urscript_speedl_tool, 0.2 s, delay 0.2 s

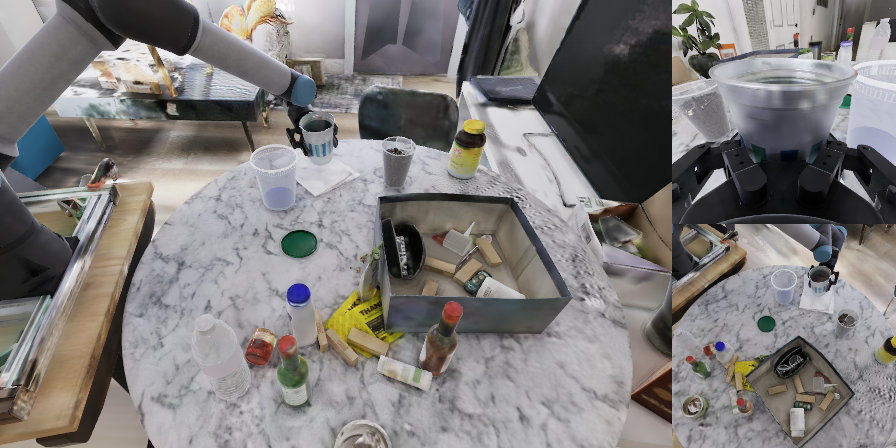R -40 530 864, 44 32 -84, -89 10 -44, 75. Camera 623, 0 69 72, 100 0 0

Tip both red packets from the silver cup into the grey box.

speedl(in_tool([0.128, -0.101, 0.084, -0.32, -0.20, 0.48]), a=5)
rq_move(30)
